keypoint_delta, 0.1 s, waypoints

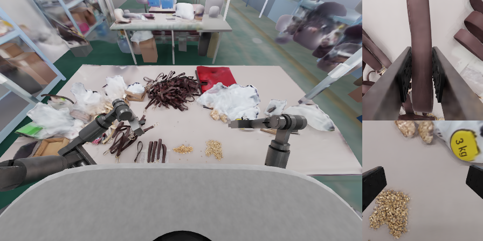R 381 644 415, -1 86 50, 100 1 0, 94. L -275 736 419, 8 99 8, 54 2 -84, 18. Base. Head 0 55. Camera 846, 1 82 58, 100 -1 0

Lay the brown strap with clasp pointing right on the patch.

R500500500501500501501500499 L503501498488499513511500484 B500500500 E500499
